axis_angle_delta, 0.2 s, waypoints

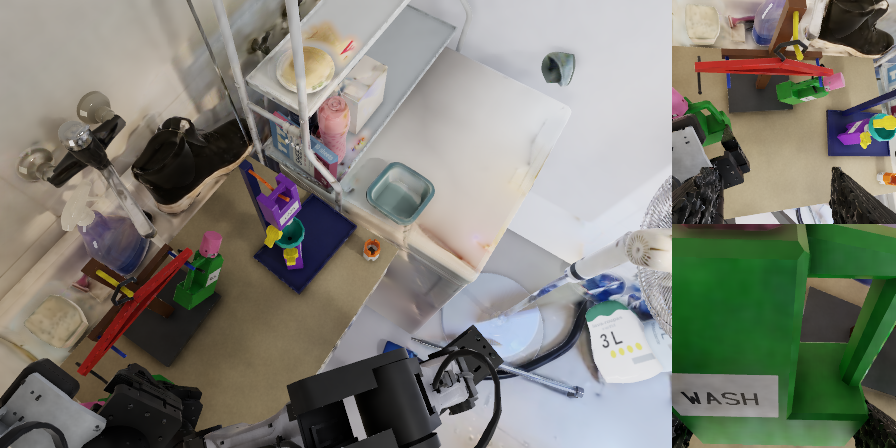R 241 269 225, 71 26 -65, 55 -79 28, 77. L 207 201 512, 67 -1 -74, 25 -94 24, 55. Camera 71 30 987, 32 -23 -92, -58 -81 0

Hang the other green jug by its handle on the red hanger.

right position: 1.2 1.2 -0.3; rotation: -0.75 0.66 0.01 1.7; gripper: 3.6
left position: 0.0 0.0 0.0; rotation: 0.85 -0.53 -0.07 0.1; gripper: 5.6
